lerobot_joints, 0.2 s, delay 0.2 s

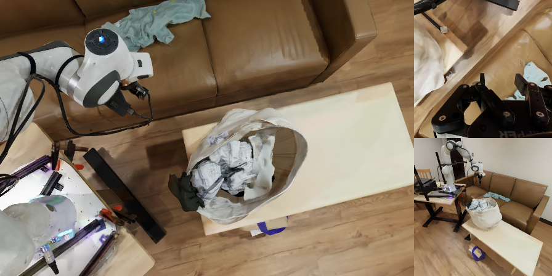R joints 9 8 5 -139 2 145 -2, 471 118 135, -5 3 -100, -24 97 4, 58. Camera 445 -265 1080, 10 11 -99, 73 -68 0
{"j1.pos": 8.6, "j2.pos": 8.0, "j3.pos": 4.7, "j4.pos": -138.5, "j5.pos": 2.2, "j6.pos": 145.0, "j7.pos": -1.6, "grip.pos": 65}

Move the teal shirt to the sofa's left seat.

{"j1.pos": 13.0, "j2.pos": 29.8, "j3.pos": 9.2, "j4.pos": -129.3, "j5.pos": 6.0, "j6.pos": 163.3, "j7.pos": 1.5, "grip.pos": 65}
